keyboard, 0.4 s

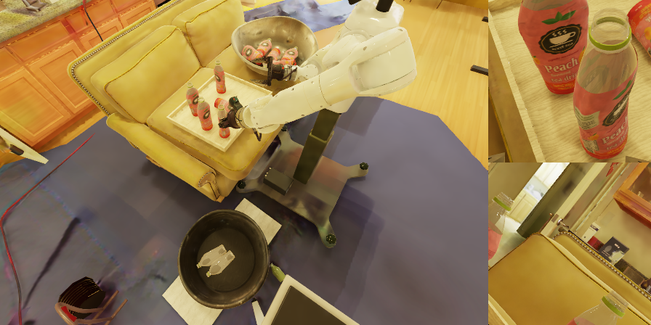R 32 729 1008, -100 -10 -2, 5 -62 78, 84. L -78 696 636, -45 69 57, 83 9 55, 54. Camera 1127, -2 85 52, 100 2 0

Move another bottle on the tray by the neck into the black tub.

R> r1 s25 i4 q6 j3 L> a2 r5 w23 i2 e1 l1 z2
